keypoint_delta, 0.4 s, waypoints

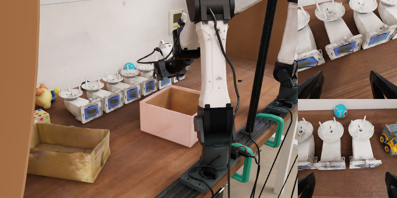R 138 302 1248, -55 64 54, 69 -1 72, 88. L 47 374 1094, -39 58 71, 88 1 48, 61. Camera 480, 0 40 92, 100 1 0

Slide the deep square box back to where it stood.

R533502428481478495480479511 L470453449470478513465482474
